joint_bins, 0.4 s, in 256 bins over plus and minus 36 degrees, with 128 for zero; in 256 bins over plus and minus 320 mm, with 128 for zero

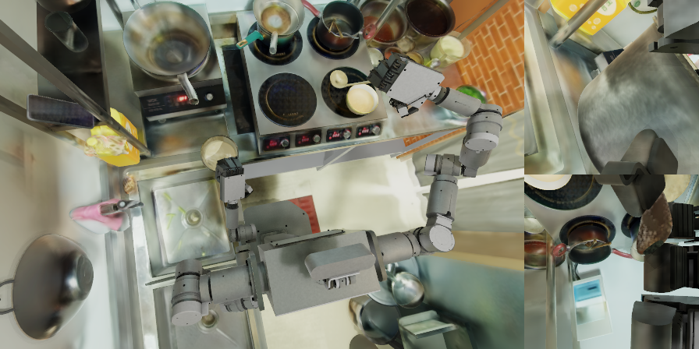R joints -9 55 -125 97 87 -52 120, 539 -311 773, 69 -23 -69, -65 -62 -45, 0, tips -62 -83 120, -60 -94 119, -31 -91 90, -6 -90 63. L joints -48 -118 -74 118 -134 -40 19, 421 225 403, 61 24 -76, 73 22 65, 0, tips -57 103 102, -55 108 108, -26 117 109, -11 105 31. Camera 169 217 1399, 19 -13 -97, -18 -98 10

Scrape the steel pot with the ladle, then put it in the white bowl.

128 128 128 128 128 128 128 0 128 128 128 128 128 128 128 128 128 128 128 128 185 125 115 168 111 117 178 0 128 128 128 128 128 128 128 128 128 128 128 128
